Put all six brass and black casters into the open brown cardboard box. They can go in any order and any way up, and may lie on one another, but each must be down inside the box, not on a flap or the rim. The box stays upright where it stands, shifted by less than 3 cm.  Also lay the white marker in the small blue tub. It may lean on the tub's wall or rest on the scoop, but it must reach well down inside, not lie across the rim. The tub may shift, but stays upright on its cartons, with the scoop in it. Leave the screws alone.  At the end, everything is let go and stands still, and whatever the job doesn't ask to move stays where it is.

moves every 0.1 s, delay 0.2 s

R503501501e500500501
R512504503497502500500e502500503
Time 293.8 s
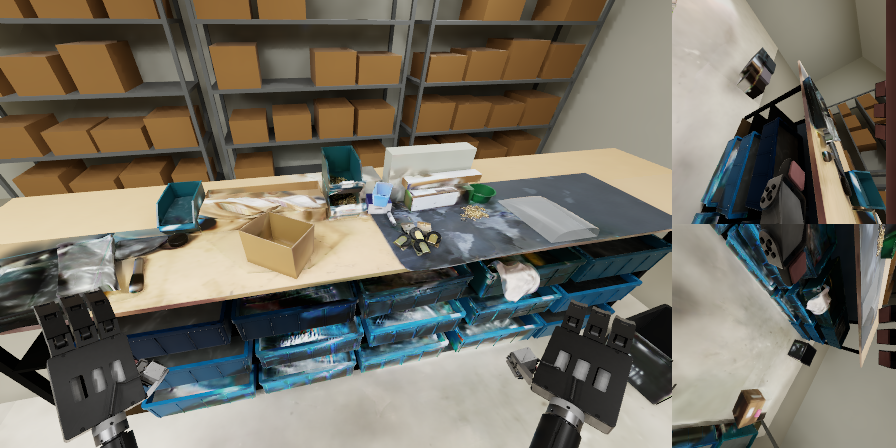C537 R618653323498537593600500502117e623659219 L379651323500534594594532488122e367658218 E500537

R523507505494505499500e503500506
R533509508493506499500e505500509
R543510510492507500500e508499510
R551509510491509501500e510499513
R557507509490509502500e512499516
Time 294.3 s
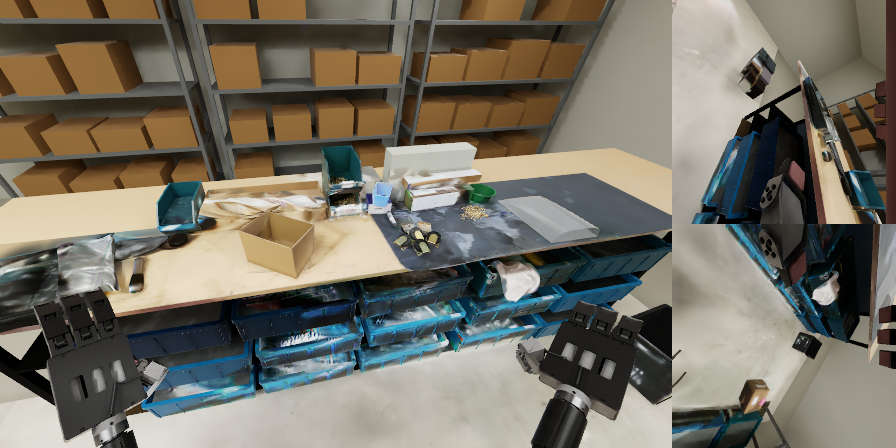C537 R633657326506548588600499493117e626659222 L379651323500534594594532488122e367658218 E500537

R561503509490509503500e514498516
R565497507492509503500e515497518
R564492507494508505500e517495518
R564486505495507506500e518494519
R564479505498506506500e520493519
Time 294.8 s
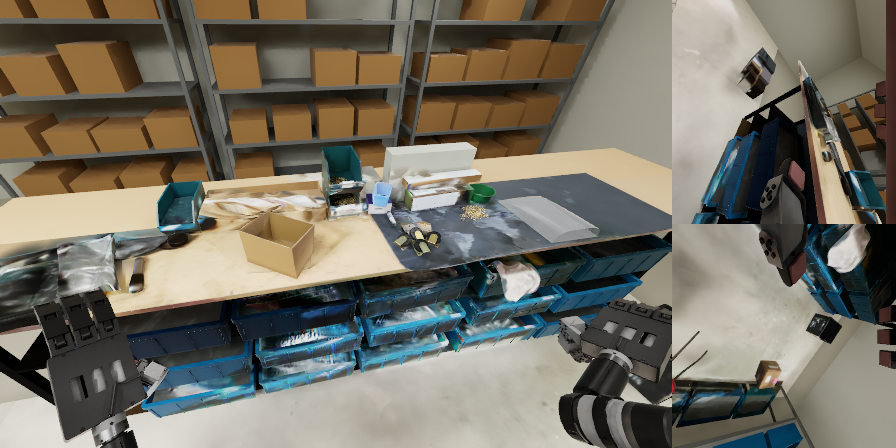C537 R665659331516564575597502477117e633657231 L379651323500534594594532488122e366658218 E500537

R562473503500504505500e520492518
R560467501502503504500e520491516
R556462498505503504500e520490516
R552459496506502503500e520490514
R547459494507501502500e519490513
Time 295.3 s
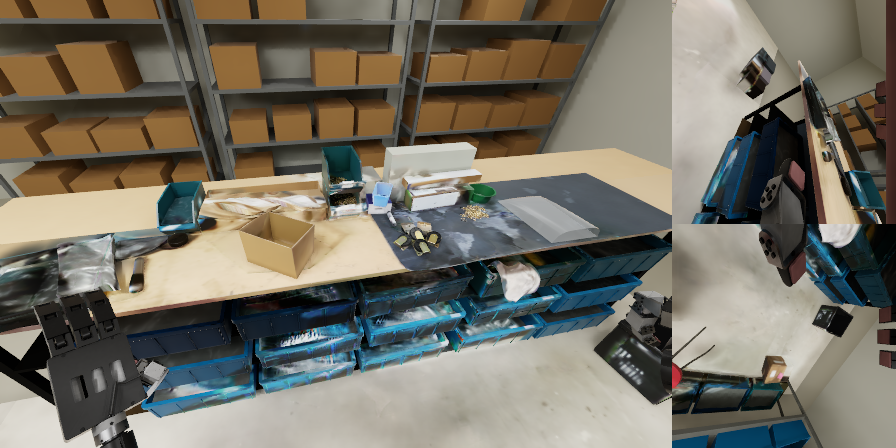C537 R698643333515566574595511471117e643653240 L379651323500534594594532488122e366658218 E500537

R540460492507500501500e516490511
R534463491506500500500e514491510
R528469492506501500500e512492508
R520477494505501500500e509494505
R511486495e505497502
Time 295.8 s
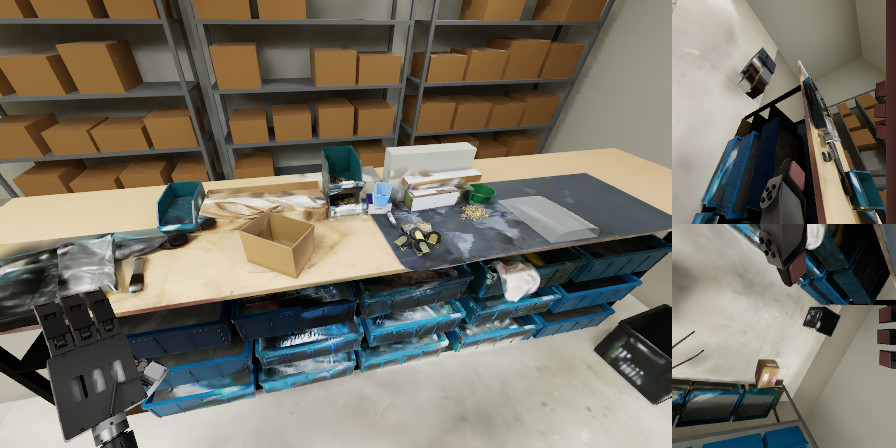C537 R718623329514557581595516472117e651649246 L379651323500534594594532488122e366658218 E500537

R504495498e502499500
hold
hold
hold
hold
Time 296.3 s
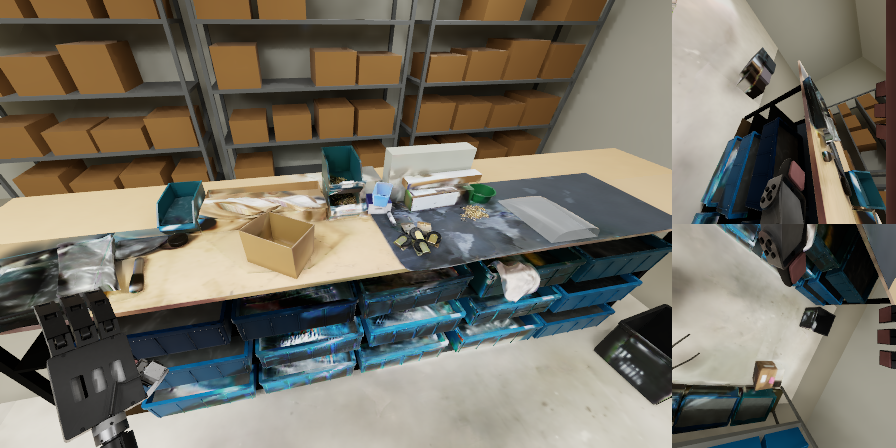C537 R721620328515555582595516472117e653647248 L379651323500534594594532488122e366658218 E500537

B502505504
B504509509
B506514514
B508518517
B509520519
B509520521
B509520522
B509520522
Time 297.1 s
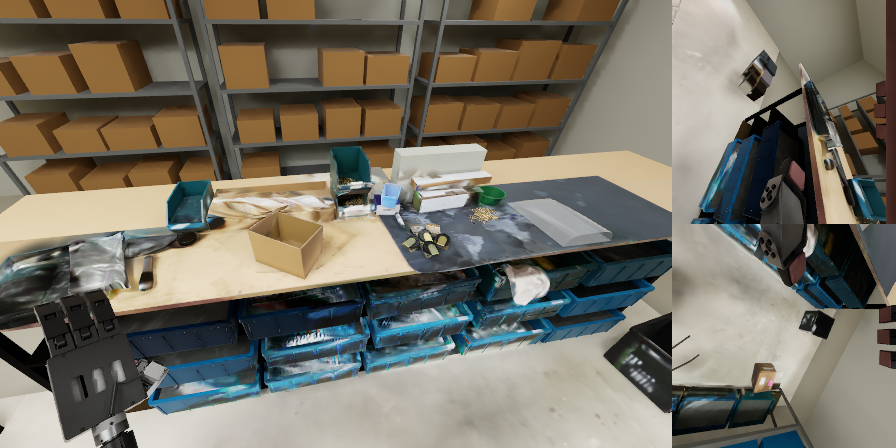C537 R721620332514555582595516473117e653648251 L378652325499534594594532489122e367659220 E500537

B509520522
B510521522
B508516517
B508516517
B508516518
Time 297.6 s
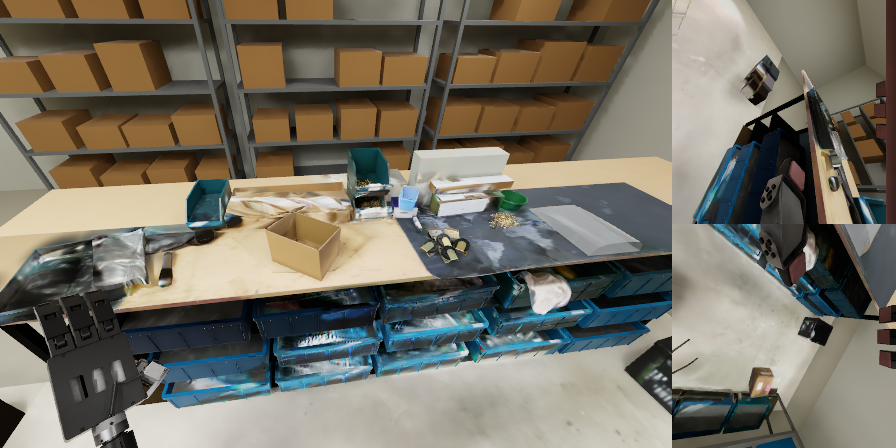C538 R717620326514555582595516473117e650648244 L375652320500534594594532489122e363659215 E500537

B508518519
B509520521
B510521522
B508516517
B508516517
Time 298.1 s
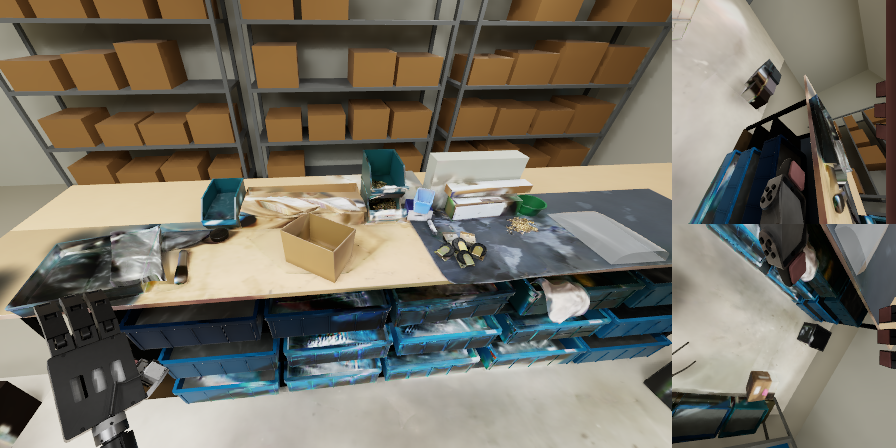C537 R719617331514555582595516473117e652645249 L376649324500534594594532489122e365656219 E500537

B508516518
B508517519
B509520521
B508516516
B508516517
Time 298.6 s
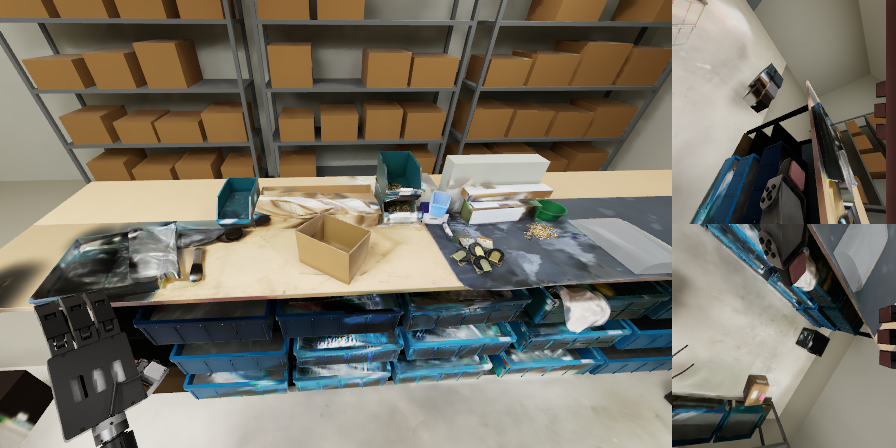C537 R720613334515555582595516472117e652641253 L378645329500534594594532488122e365652225 E500537

B508516518
B509518520
B509519521
B510520522
B510521522
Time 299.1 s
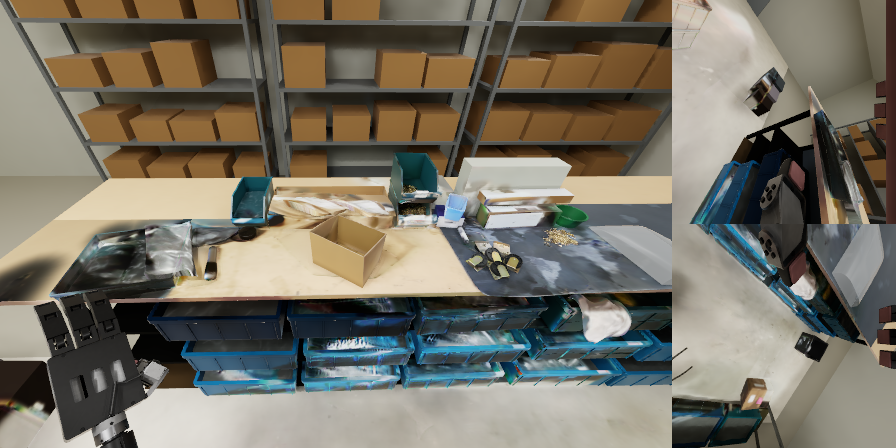C538 R715618337512555583596516476117e649646254 L372649320497534594594532491122e364657215 E500537

B510520522
B510520522
B510520522
B510520523
B510520522
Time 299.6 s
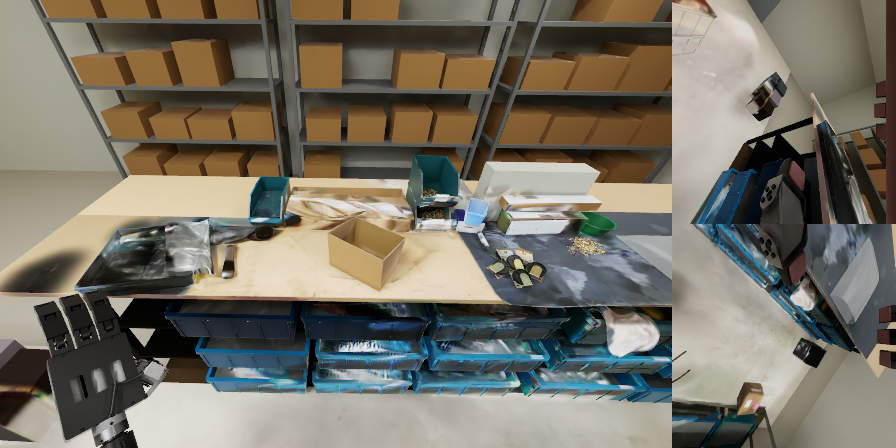C537 R720617333513555582595516474117e653645251 L377649323499534594594532490122e366656218 E500537

B510520523
B510520522
B509520522
B509520523
B509520523
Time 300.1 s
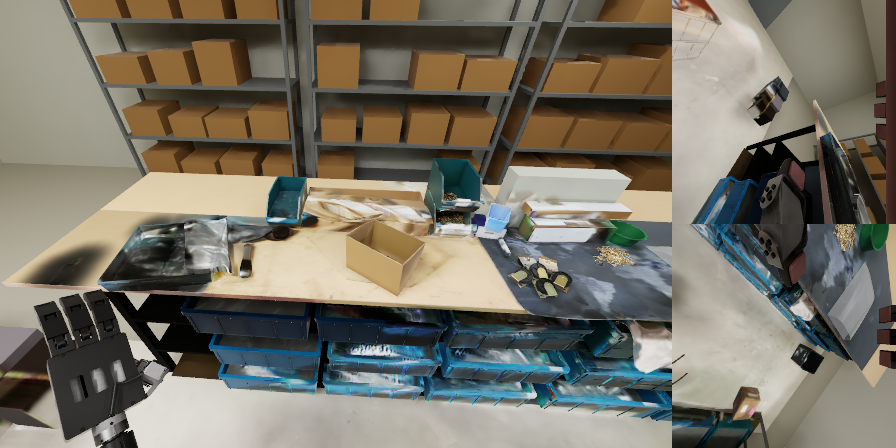C538 R722617333514555582595516473117e654645252 L379648327500534594594532489122e368656222 E500537

B510520523
B510520522
B510520522
B510520522
B510520522
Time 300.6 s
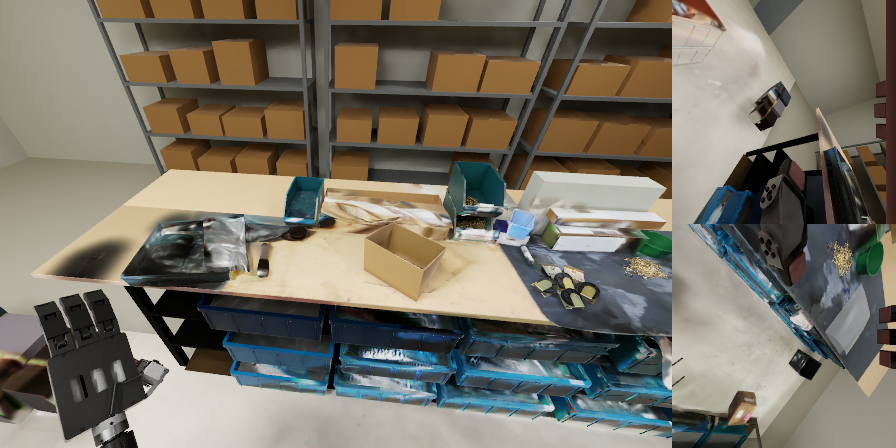C537 R717619333514555582595516473117e650647251 L375650325499534594594532489122e363658221 E500537

B510520523
B510520523
B510520523
B510520523
B510520522
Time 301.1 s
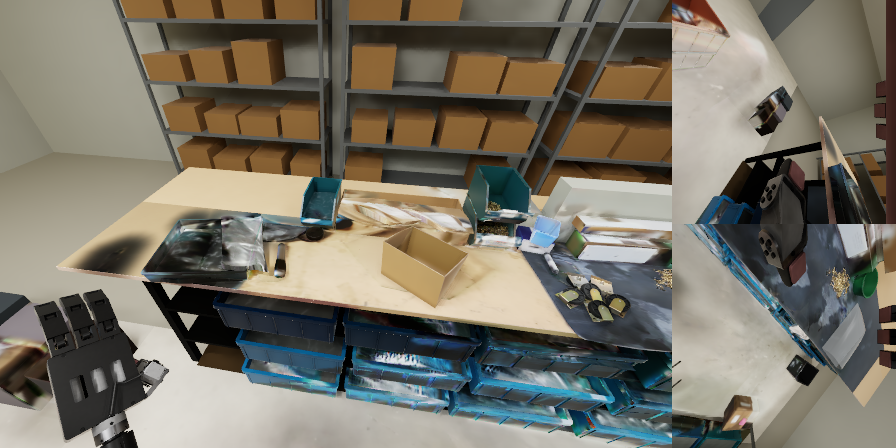C538 R720618331514555582595516473117e653646250 L378650323499534594594532489122e366657219 E500537

B510520522
B510520522
B510520522
B510519522
B510519522
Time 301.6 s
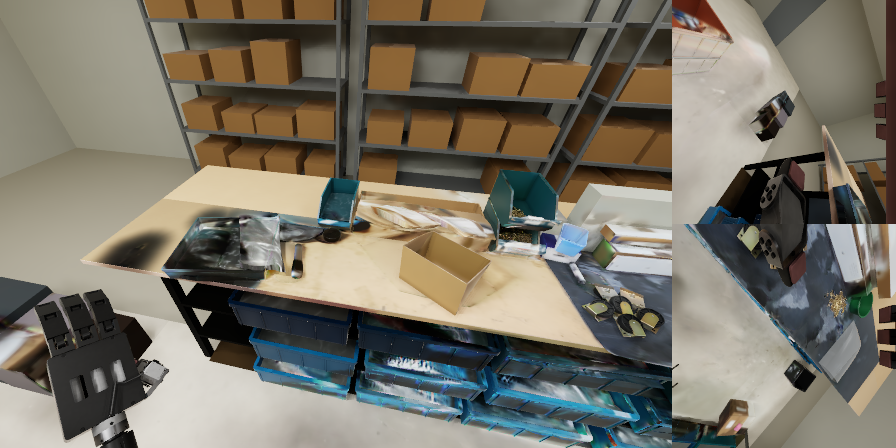C537 R720616331514555582595516474117e653644249 L378648322499534594594532489122e367655217 E500537

B510519523
B510519523
B510520523
B510520522
B510520522
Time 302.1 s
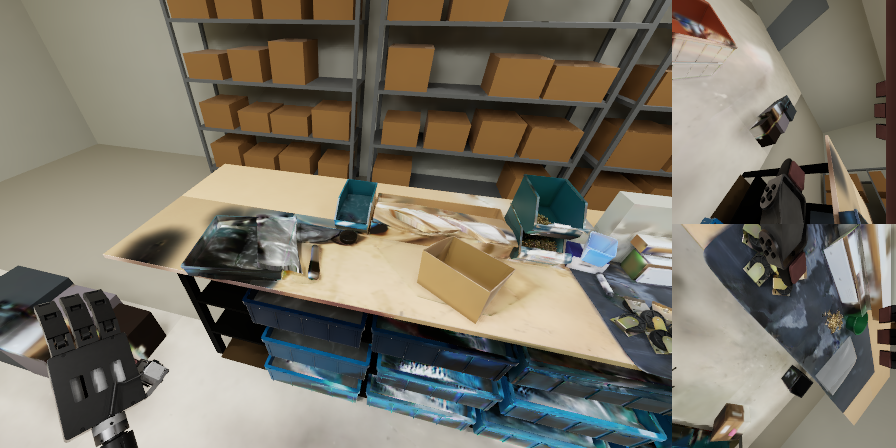C537 R723619331514555582595516473117e656646249 L381650322499534594594532489122e370657218 E500537

B510520522
B509520522
B509520523
B509520523
B509520522
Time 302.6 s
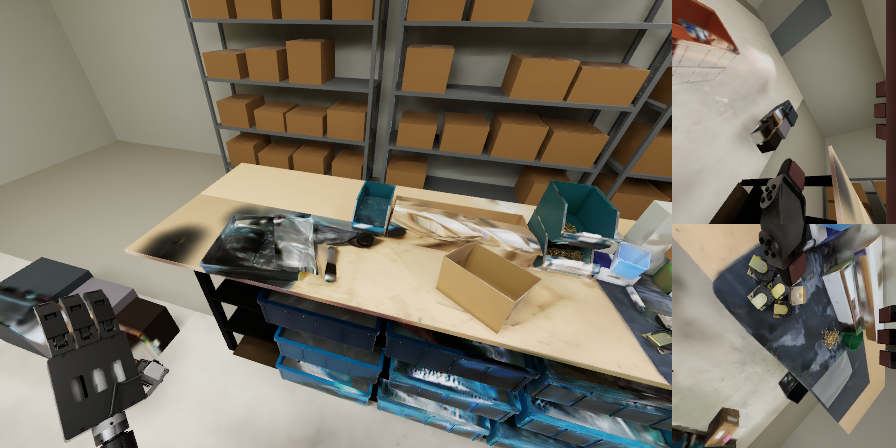C537 R721616333514555582595516474117e654644251 L379648323499534594594532490122e368655219 E500537

B508520522
B508521522
B507521522
B507521523
B507521523
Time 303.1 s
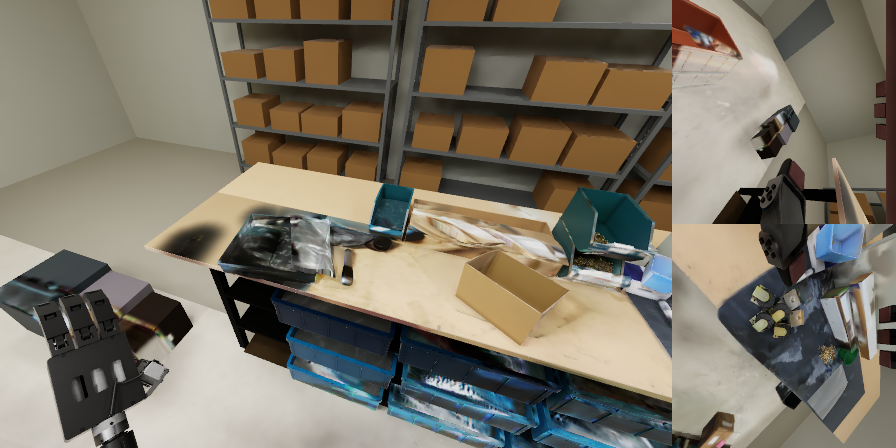C537 R720618333514555582595516473117e653646251 L378650324499534594594532489122e367657220 E500537

B507521522
B507521522
B507521522
B508521522
B506517517
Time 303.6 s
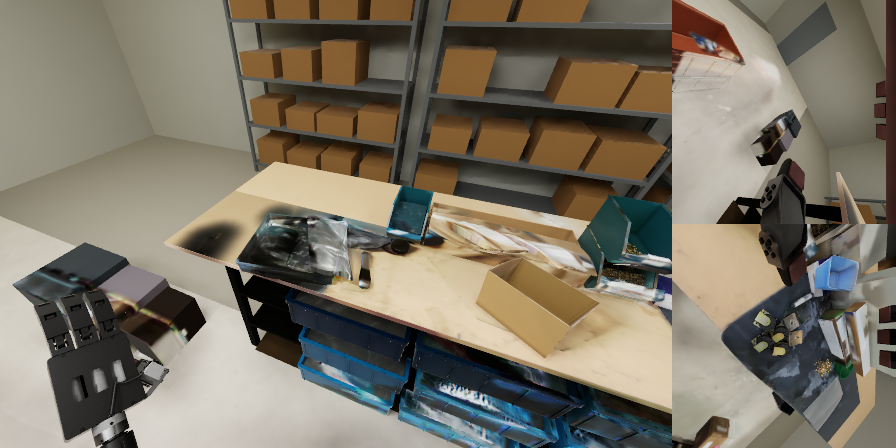C537 R719617331514555582595516473117e652645249 L377648324500534594594532489122e365655220 E500537

B504512513
B502508508
B501505505
hold
hold
